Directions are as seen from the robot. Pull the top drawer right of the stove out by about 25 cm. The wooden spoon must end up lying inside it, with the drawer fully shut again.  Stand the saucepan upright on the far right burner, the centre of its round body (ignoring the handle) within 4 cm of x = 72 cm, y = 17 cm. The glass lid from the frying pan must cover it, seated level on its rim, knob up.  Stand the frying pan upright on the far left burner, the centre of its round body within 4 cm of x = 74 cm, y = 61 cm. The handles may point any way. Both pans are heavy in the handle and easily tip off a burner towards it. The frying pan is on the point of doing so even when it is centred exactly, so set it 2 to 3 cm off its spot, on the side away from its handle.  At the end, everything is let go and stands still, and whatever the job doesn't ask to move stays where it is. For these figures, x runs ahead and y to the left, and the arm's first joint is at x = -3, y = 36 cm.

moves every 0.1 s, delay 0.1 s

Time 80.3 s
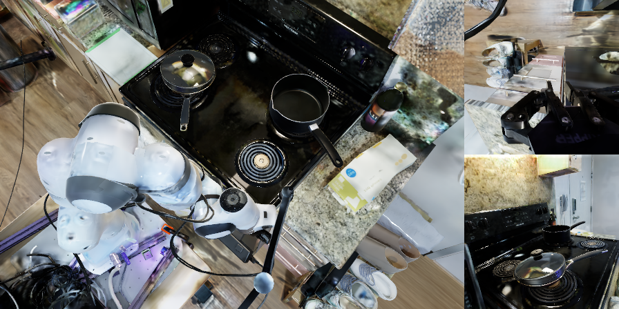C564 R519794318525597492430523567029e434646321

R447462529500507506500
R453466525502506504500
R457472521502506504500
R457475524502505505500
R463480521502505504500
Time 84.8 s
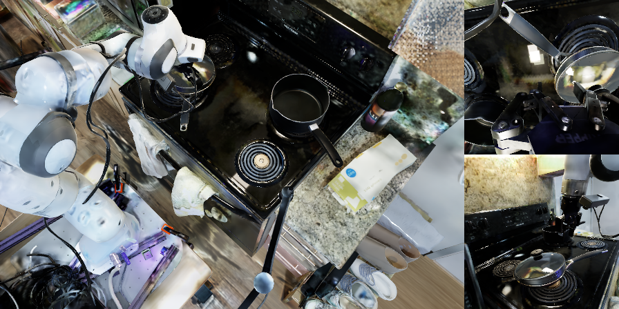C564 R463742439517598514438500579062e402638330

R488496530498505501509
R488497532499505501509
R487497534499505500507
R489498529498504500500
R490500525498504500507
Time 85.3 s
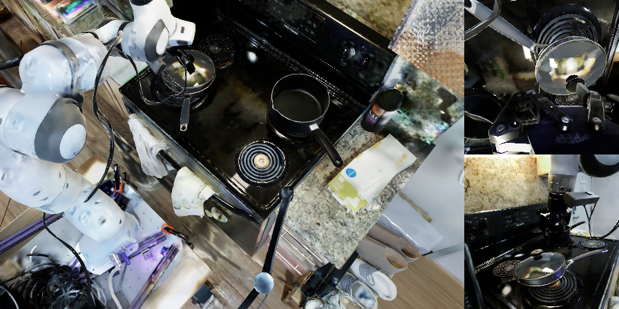C564 R456739453519597516440499580071e404639336

R492501521498504501507
R494501517497504501506
R495502514497504501500
R496502511497504501500
R497503507497504501500
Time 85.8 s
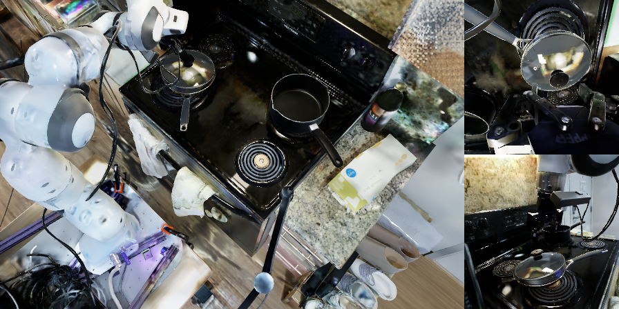C564 R453738461521596517441498581079e406640340

R499503503497504501500
R499503501497503501500
R499503501497503501500
R498503502497503501500
R497503502497503501500
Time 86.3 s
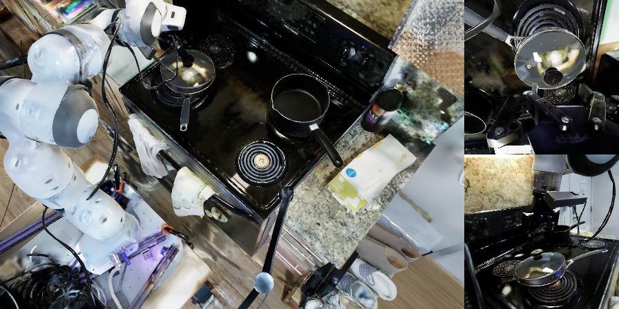C564 R451737465522596518442498581079e407641342

R498504500497503501500
R499505497496503501500
R501505495496503501500
R502504494496503501500
R502504494496503501500
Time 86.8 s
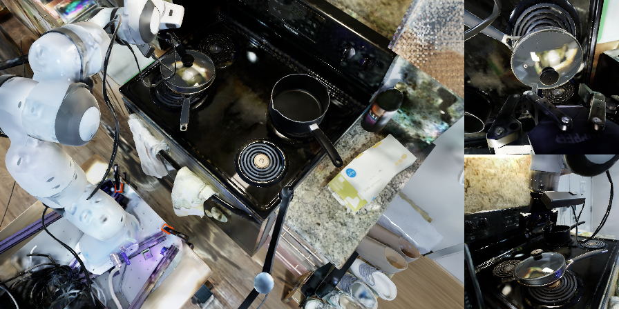C564 R450737466522596518442498582079e407641343

R501504494496503501500
R501504496497502501500
R501503498
R502502499
R502500499
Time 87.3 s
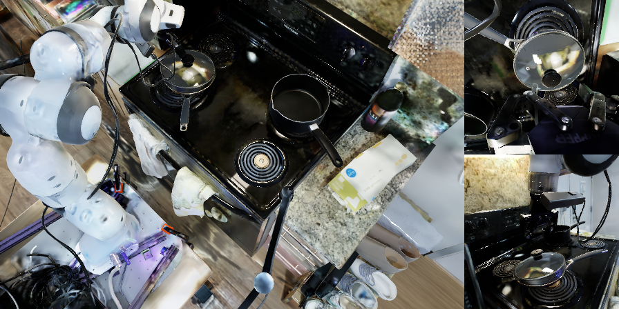C564 R451738465522597514444501583079e408641344

hold
hold
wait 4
R502503500499500501500
R503506501497500502500
R509516505493500505500
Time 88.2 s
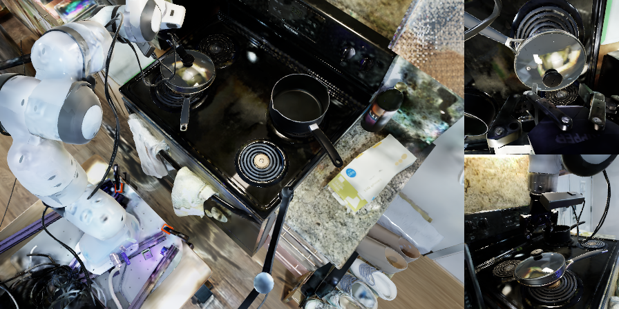C564 R451739464522597513445501583079e409642346

R512524510491500507500
R512523512492499507500
R510525513495498506500
R507523511496497505500
R505520508497497504500
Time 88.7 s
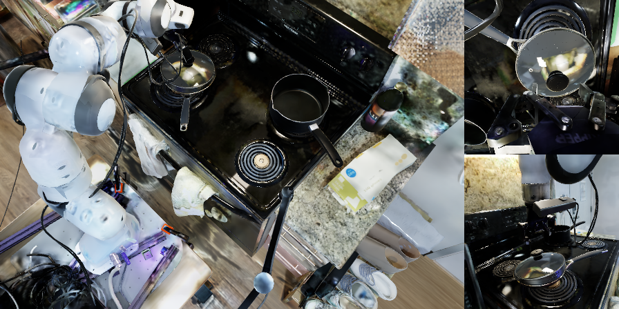C564 R455746466517598504446506584079e413645352

R503516506498497503500
R503513505499497503500
R503509504499497502500
R503508504500497502500
R503508503
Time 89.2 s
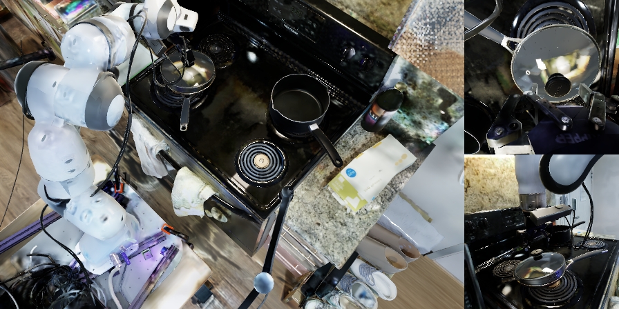C564 R456751467515599501446507584079e416648356

R502509503
R502509503
R502507504
R502505504501497501500
R503503505502497500500
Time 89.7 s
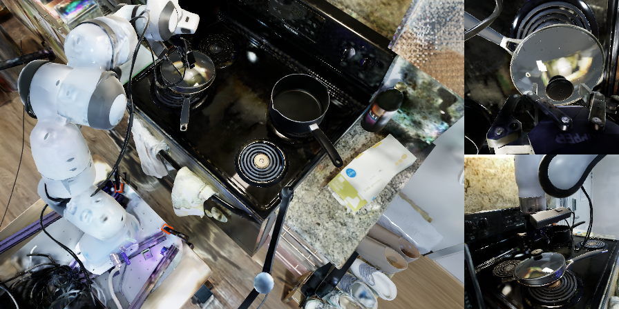C564 R456754466514599500446508584079e416648357

R503502505502497500500
R503501505502497500460
R503501505502497500460
R502501504502498500460
R501502503501499501460
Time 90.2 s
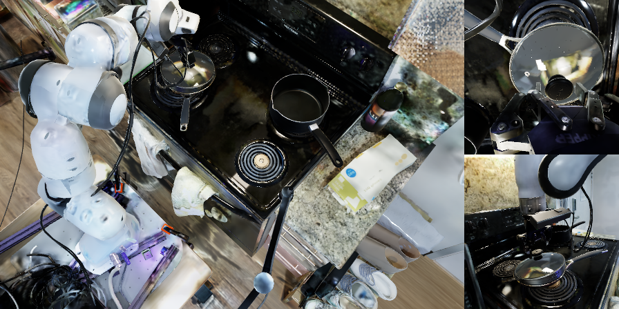C564 R456754467515599501445507583058e416648357

R501501501500499501460
R500501500500500501460
R500501500500500501460
R500501500500500501460
hold
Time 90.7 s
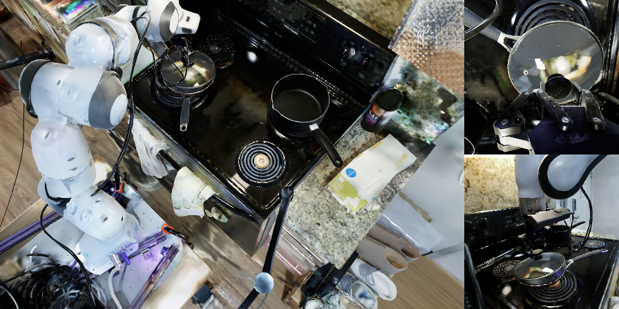C564 R456754468515599502444507583053e417648357

hold
hold
hold
hold
hold
hold
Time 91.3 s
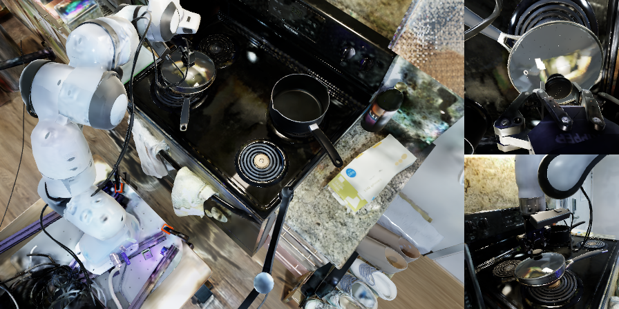C564 R456754468514599502444506583053e417648357

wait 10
R499496499
R499490499
R500473499
R501456499
R512437495503500497490
R523421491507499495490
R519431489506499495490
R527430480507499494490
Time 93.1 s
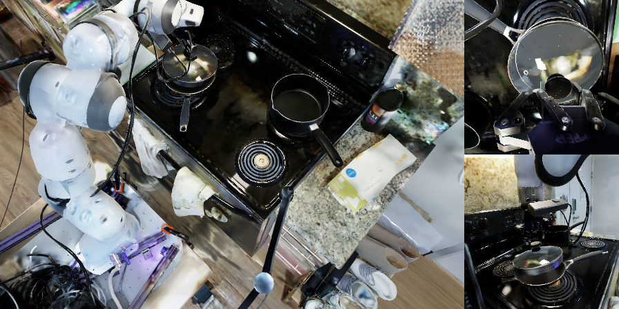C564 R462742468514599505445504583053e416647354

R532431476508499493490
R538439474508499493490
R541447472507500494490
R540455472506499494490
R527466479505499495490
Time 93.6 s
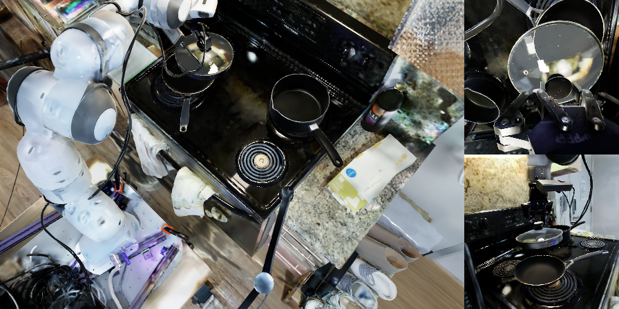C564 R477727462519598511445501584053e415644347

R526473481505499496490
R528477481504499497490
R535478479504499497490
R529478482504499496490
R532479482504499496490
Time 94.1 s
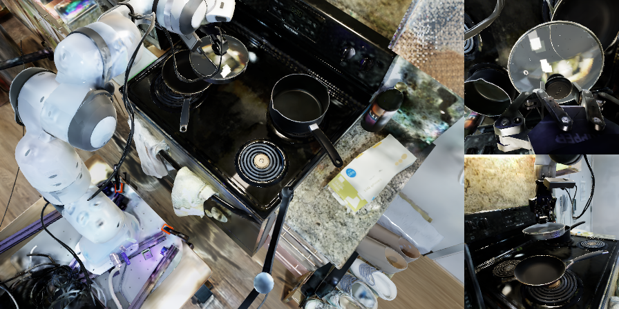C564 R490725456520597512445501584053e416643345

R533479484503499497490
R538480483503499497490
R532480488503499497490
R535480489503499497490
R538480490503498497490
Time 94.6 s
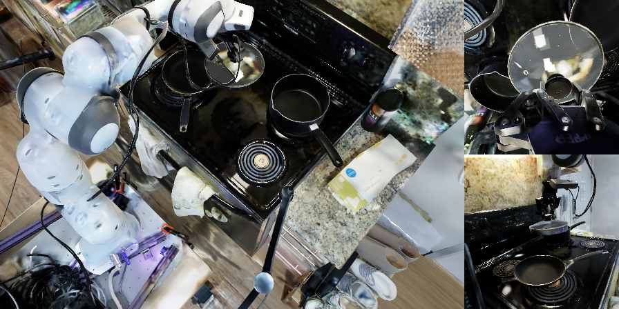C564 R502725449520597512446501584053e419644345

R542479489503498497490
R536479492503499497490
R537479491503499497490
R539479491503499497490
R543478489503499497490
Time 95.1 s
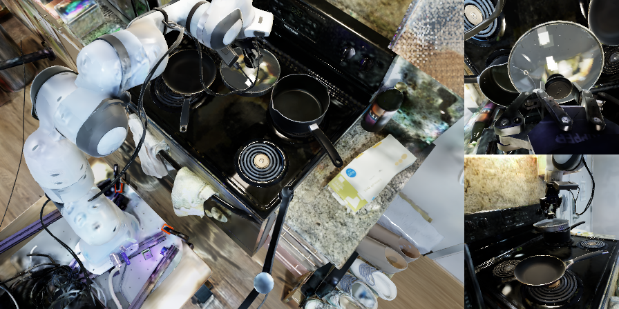C564 R516725444520597513445500584053e424645346

R536478492503499497490
R537478490503499497490
R538478490502499497490
R542477488502499497490
R535477491502499498490
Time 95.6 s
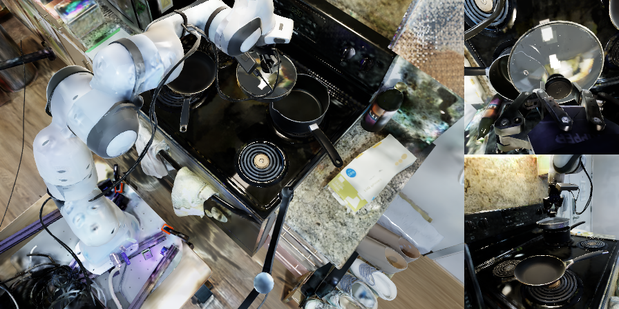C564 R530725439521597514445500584053e430648347

R536479490
R538481489503499500490
R540481488504499500490
R541484488506499502490
R537486490507499504490
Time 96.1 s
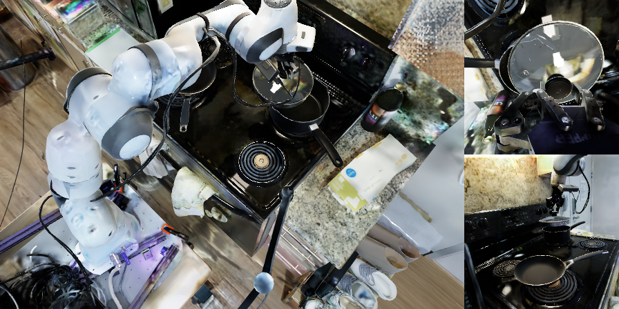C564 R544727433518597517445496584053e437652348

R531486494507499504490
R525486498507499504490
R519485501507499503490
R515483503506498503490
R512482503506498502490
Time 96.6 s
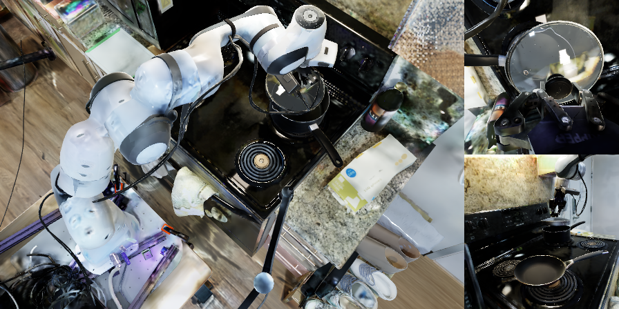C564 R553731430510597524446485583053e445658349

R510480503505499502490
R508479503505499501490
R507479503504499501490
R507480503505499501490
R506480503504499501490
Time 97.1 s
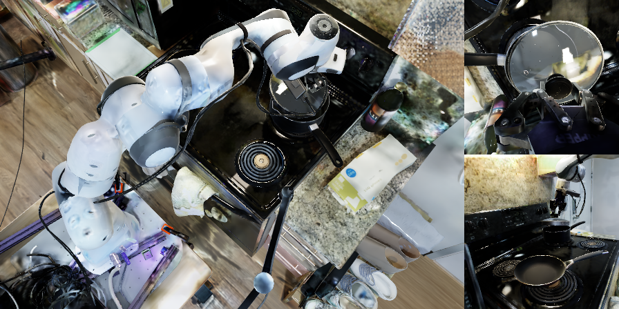C564 R556732429505596528447479582053e449661349

R505479503503499500490
R503478504
R501477505
R500476505
R499476505
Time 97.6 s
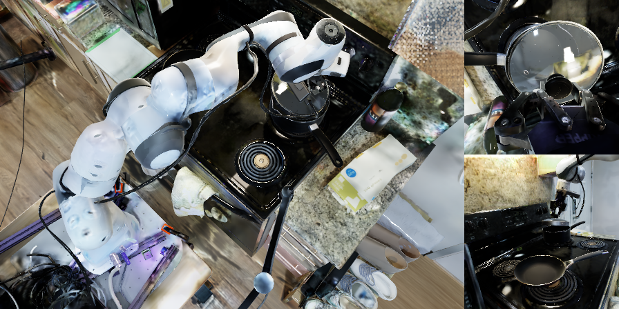C564 R558732429504595529447477582053e451663349

R499478503
R498485501
R497492499
R497497498
R497500498
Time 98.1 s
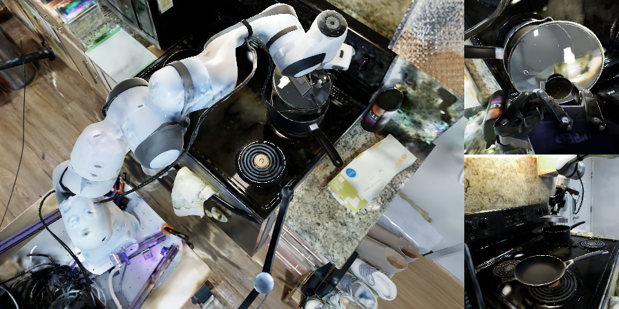C564 R558727431505595531446476581053e451662349

R497501498
R498502498
R498502498
R498502498
R498501498
R498501498
hold
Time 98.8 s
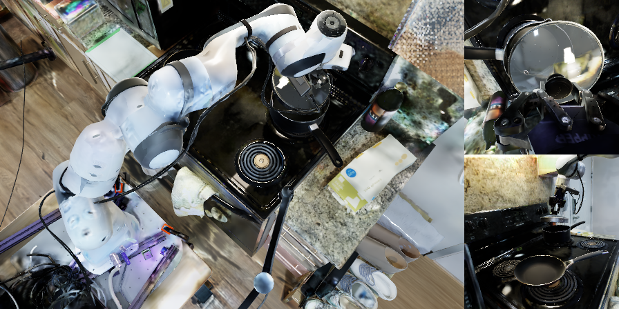C564 R558727430504595531446476581053e451662349

hold
hold
R502500500
R502500501
R502500501
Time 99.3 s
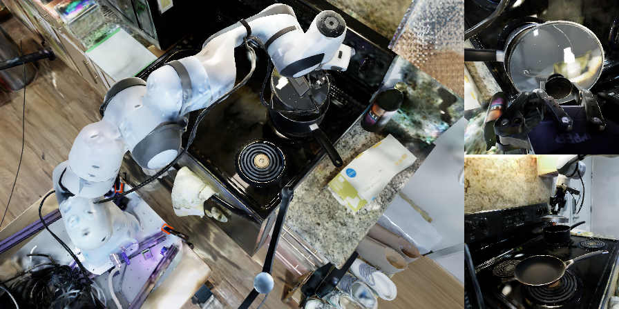C564 R557727430504595530446477581053e450661349

R502500502
R502500502
R501500502
R501501501
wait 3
R501505501
R500510501
R500518502
R499523502
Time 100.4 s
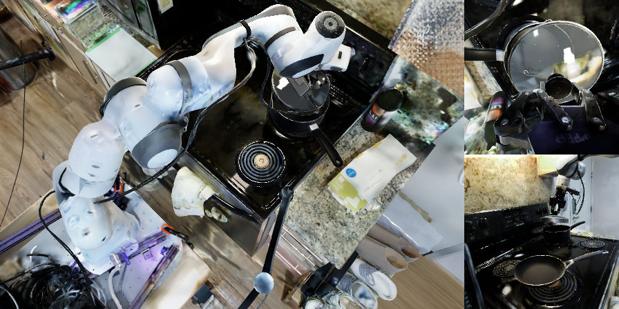C564 R557729430505595530447477581053e450662349

R502521499
R506517496500499501490
R511511492
R515507490
R514508492499499499490
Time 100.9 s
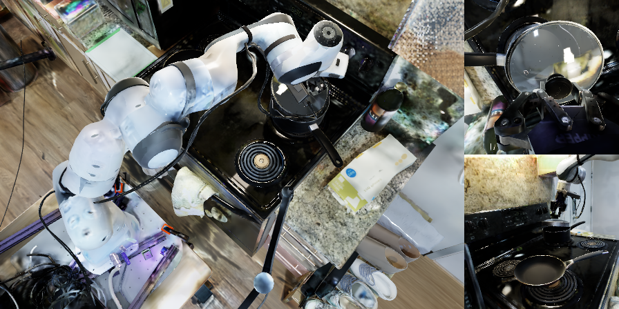C564 R558734428505595530447477582053e450662349

R513509495498499497490
R509511501496499494490
R506514503494499493490
R501515504491499492490
R498515503490500492490
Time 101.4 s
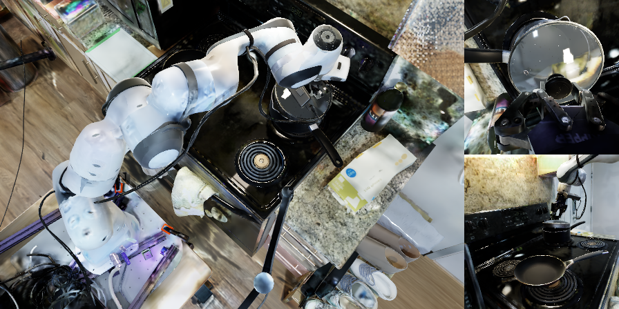C564 R561738428510596527445483582053e450662350

R498513501491501492490
R498511499492502493490
R498508497493502494490
R498505496495502496490
R498504496495502496490
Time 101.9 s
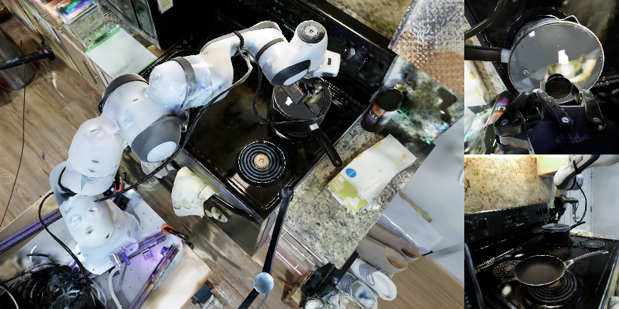C564 R560743430517596520443493582053e448662352

R498505496495502496490
R498506496495502496490
R498504496496502497490
R498503496497502498490
R498502496497502499490
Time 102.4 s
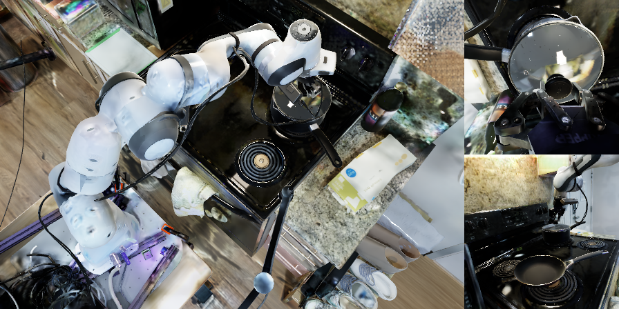C564 R560744430521596518443497582053e447661353

R498502496497502499490
R499502496497502500490
R499502497
R499501497
R499501497
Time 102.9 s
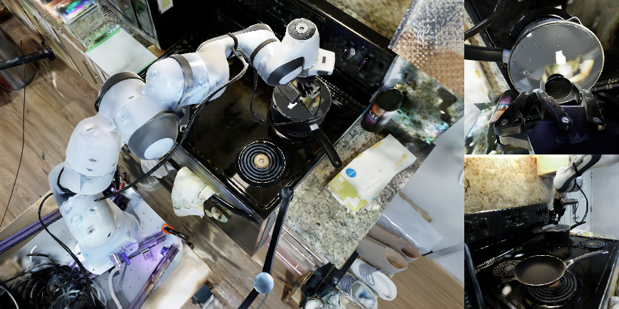C564 R560744429522596516444499583053e447661353

R499500498
R499500498
hold
hold
hold
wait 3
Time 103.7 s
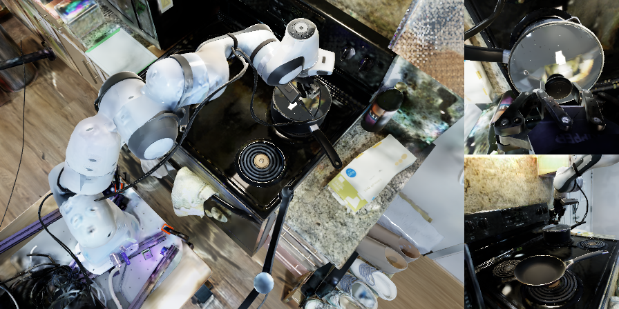C564 R559744429521597515445499583053e447661353

hold
hold
hold
hold
R500500501500500500527
R500500501500500500527
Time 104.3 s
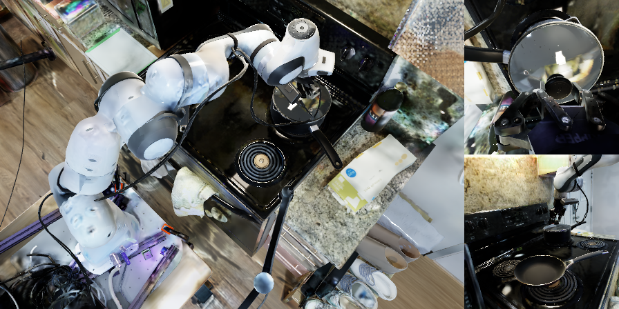C564 R559744428521597515445499583053e447661353

R500500501500500500527
R500501502501500500520
R500504502500500500512
R500506502
R500506502
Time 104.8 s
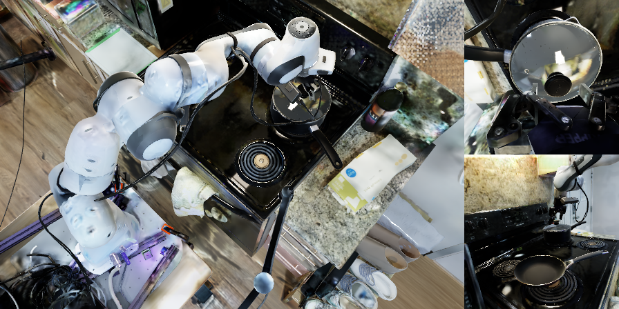C564 R559743428521597515445499583079e446661353

R501505502
R501505501
R502504501
R502503501
R502501502
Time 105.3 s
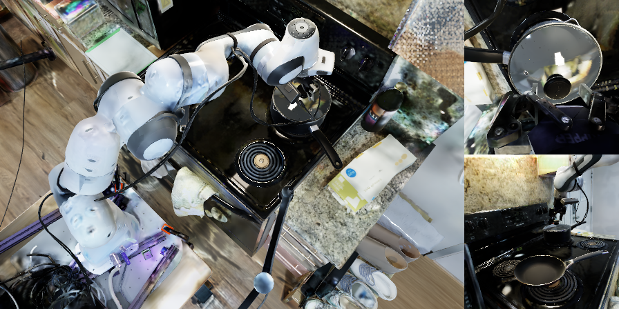C564 R559744428521597515444499583079e447661353

R503500502
R503499502
R503499502
R503499502
R502499502
R502499501
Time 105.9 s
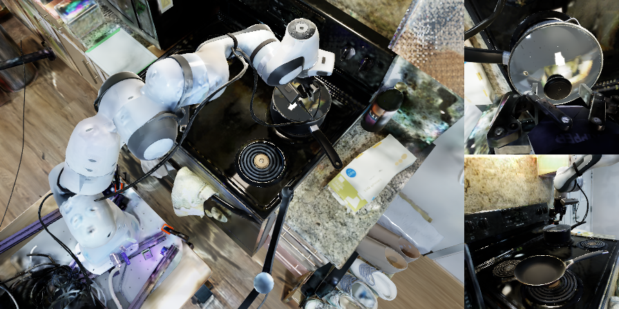C564 R559744428521597515445499583079e447661353

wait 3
R500494500
R498489499
R493474497
R487461494
R471460493502500504494
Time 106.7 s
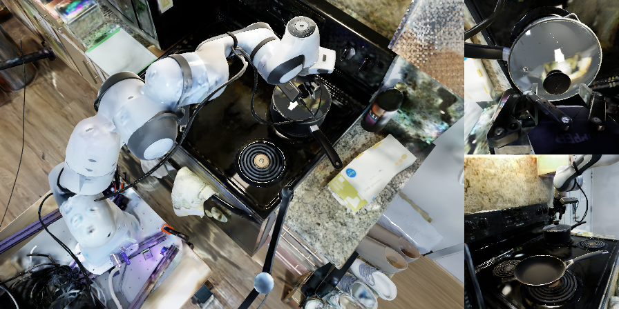C564 R560740429523596516445499583079e446660352

R457462494503500507494
R446469495504499509500
R452481495504499508500
R448492496504499509495
R443500498505500511495
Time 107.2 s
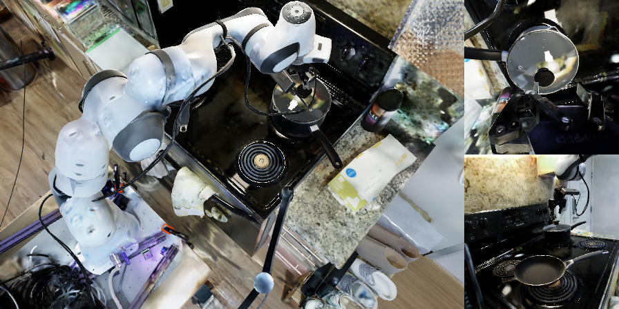C564 R550729430519596519445494583072e440654349

R437504500506500512500
R446503498505500510500
R445505497505499509495
R444508498505500509495
R439512501506500509500
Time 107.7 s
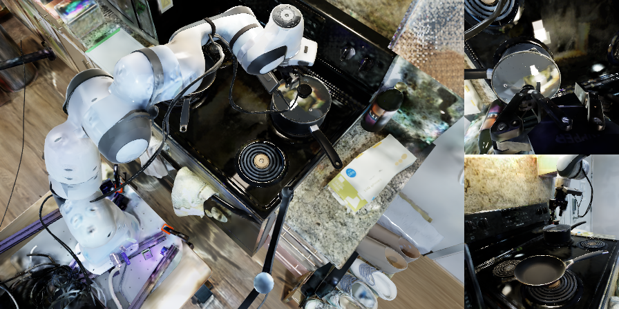C564 R536732432508597524446485583063e434650346

R450509500505499507500
R450510500505499507495
R449511501506500507495
R445514502507500507500
R453510500506499505500
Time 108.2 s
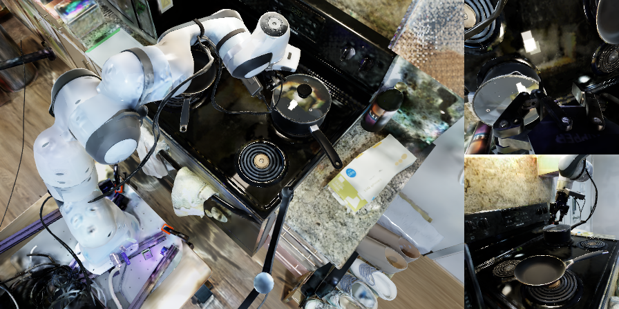C564 R521737435500596528448476582058e429647344

R452510500506499506494
R449509500506498506494
R445511501507498507500
R454508499506498505500
R453509499506498505495
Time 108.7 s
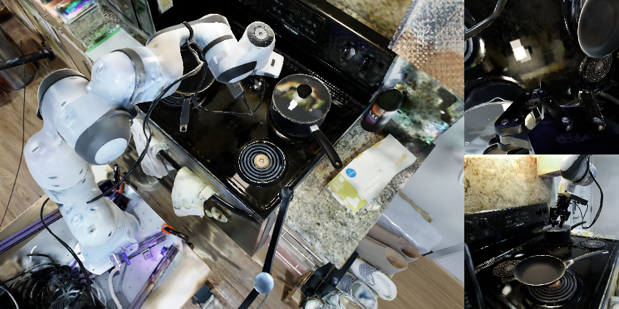C564 R506742438492594533451468581052e425644342

R452510499507498505495
R447512501507498506500
R456509498506498505500
R455509499506498505495
R454509499507499505495
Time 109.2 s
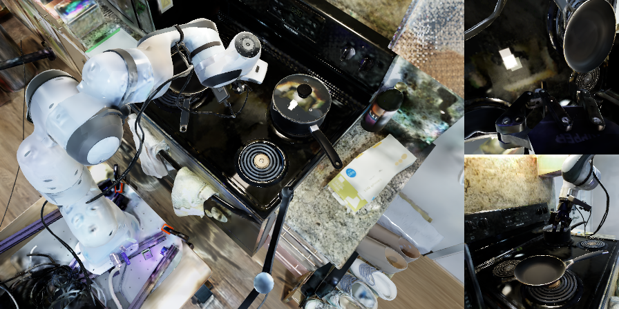C564 R492747440484592537454460579045e421643341

R452510500507499505500
R458509498506499504500
R462507497505498503500
R467505496505499502500
R471503495505499502500
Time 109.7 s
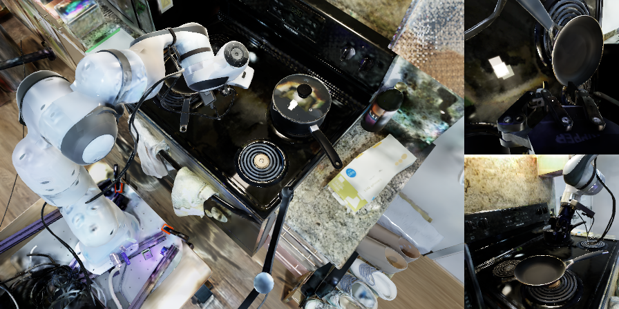C564 R480752443478588541457453577041e418642340

R474502495504499501500
R477501494504499501500
R479500494504499501500
R483499494504499500500
R484499493504499500495
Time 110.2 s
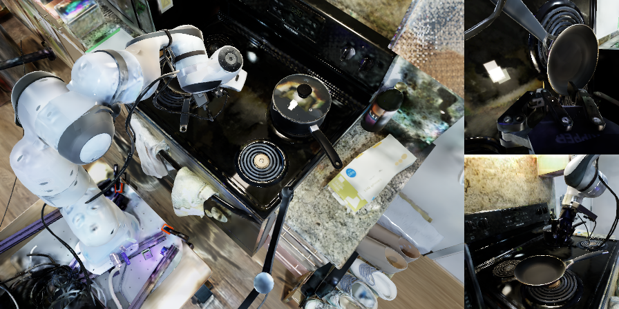C564 R475753443475587543458451576041e417642340

R483499494504499500495
R482499494503499500500
R483499494503499500500
R486498494503499500500
R489497493503499499500
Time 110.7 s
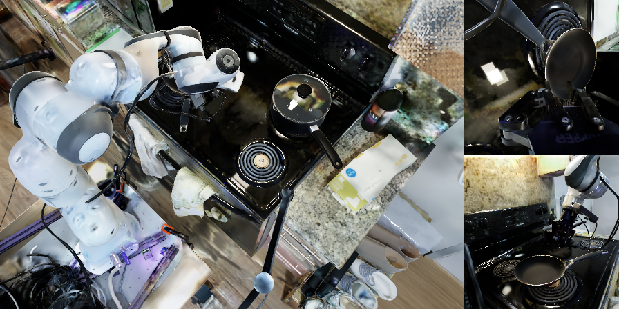C564 R472754444474586544459449576036e416641339

R490497493503499499500
R491497492503499499500
R491497492503499499500
R492497493
R494498494
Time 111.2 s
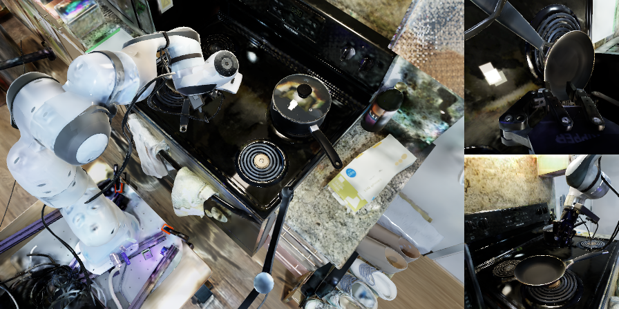C564 R470754443474585545458448575036e415641338

R497498497
hold
hold
R501502502
R501502502
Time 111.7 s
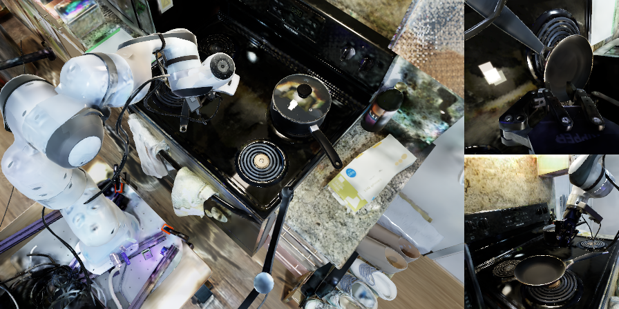C564 R469753441475585546458448574036e413640337

R502502502
R502502502
R502502502
R502502502
R502502502
R502502502
R502501502
R502500502
R502499502
R501498502
R501498502
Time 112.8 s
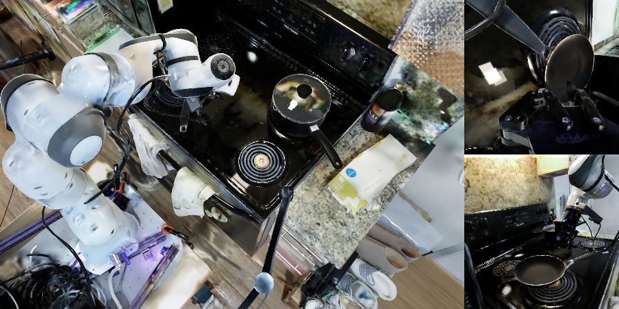C564 R469754442475585546458448574036e413640337

hold
hold
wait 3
R500506499
R500512500499501500500
R500525502500502500500
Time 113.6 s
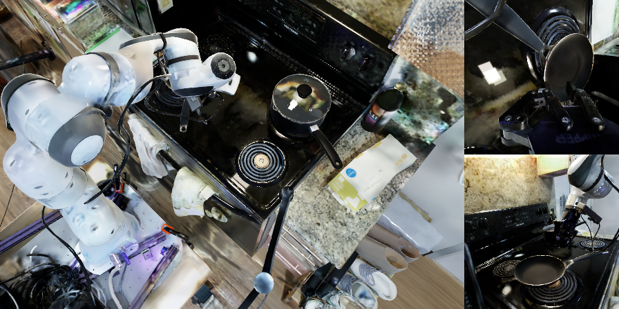C564 R470754442474585546458448574036e415641338

R500533504500503500500
R499533504
R497532504
R496526505
R496521506
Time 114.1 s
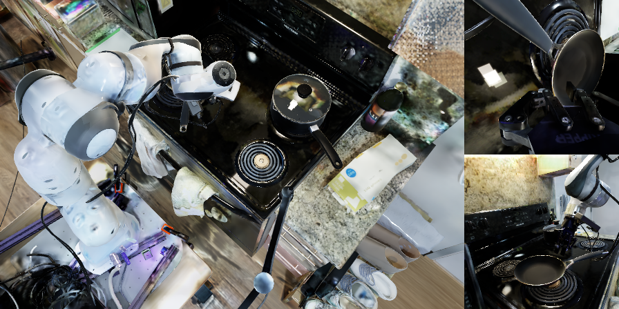C564 R469765444474585546460447575036e419643343

R496516506
R497513506
R498509505
R499507505
R499507506
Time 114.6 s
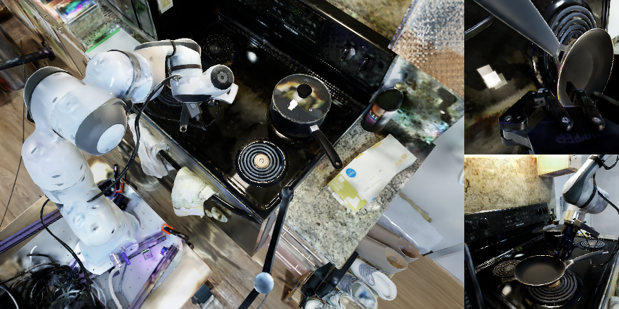C564 R468770445474585546461448575036e421644345

R499508507
R498509507
R499507506
R499504504
R500502503
